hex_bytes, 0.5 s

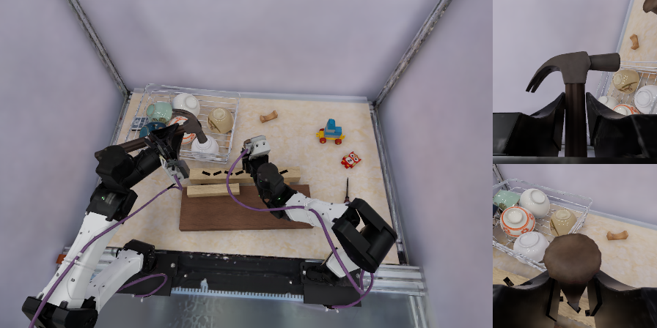R 8 782 459, -32 7 95, 95 -3 32, 30. L -187 619 416, 73 3 68, 25 92 -31, 27. Camera 987, 0 89 46, 100 0 0

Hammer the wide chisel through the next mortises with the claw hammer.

7F080B8248097BE83BFFF4009E460583D51623AFFF
